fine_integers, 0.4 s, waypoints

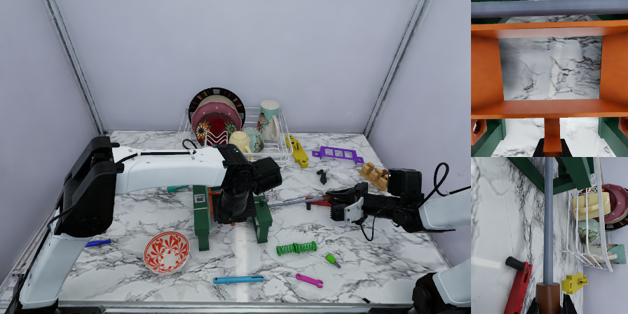R 303 -277 89, 56 72 -40, 49 10 86, 18. L 235 9 84, 28 4 -96, 15 -99 0, 12. Camera -186 11 652, 77 -1 -64, 0 -100 2
30288,-27709,8912,11893,21937,16049,1758,23512,918,8378,-30855,-2308,-4400,1190

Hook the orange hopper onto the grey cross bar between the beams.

29753,-26093,8830,12027,21851,16144,0,23514,902,8380,-30860,-2317,-4407,0
